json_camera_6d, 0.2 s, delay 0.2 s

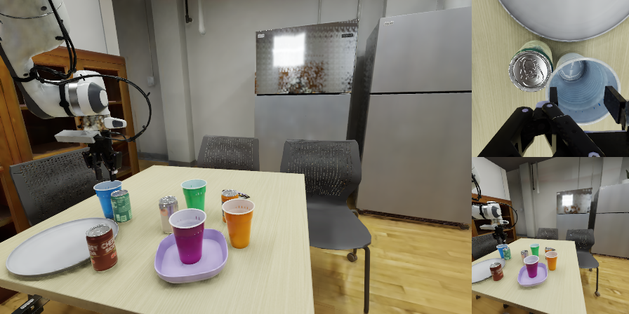R -450 72 801, 3 96 26, -97 -4 23, 52. Camera 420, -3 -96 -26
{"arm": {"position": [-0.450, 0.072, 0.801], "rotation": [-0.231, 0.264, -0.937, -0.973, -0.035, 0.230], "gripper": 0.052}}

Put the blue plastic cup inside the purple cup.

{"arm": {"position": [-0.457, 0.092, 0.819], "rotation": [-0.228, 0.263, -0.937, -0.973, -0.034, 0.227], "gripper": 0.052}}
